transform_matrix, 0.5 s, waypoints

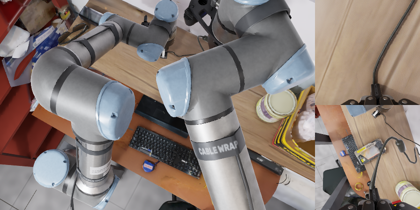R 439 5 1049, 0 0 -100, 94 -34 0, 3. L 595 215 585, 0 0 -100, 93 38 0, 3. Camera 131 -1 1724, 21 11 -97, 47 -88 0
right matrix: 0.343 0.939 -0.001 0.439 0.939 -0.343 -0.003 0.005 -0.003 0.000 -1.000 1.049; gripper: 0.003
left matrix: -0.377 0.926 0.000 0.595 0.926 0.377 0.000 0.215 0.000 0.000 -1.000 0.585; gripper: 0.003

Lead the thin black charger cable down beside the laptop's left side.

right matrix: 0.342 0.940 -0.001 0.439 0.940 -0.342 -0.003 0.005 -0.003 0.000 -1.000 1.050; gripper: 0.000
left matrix: -0.377 0.926 0.000 0.595 0.926 0.377 -0.001 0.216 -0.001 0.000 -1.000 0.609; gripper: 0.000
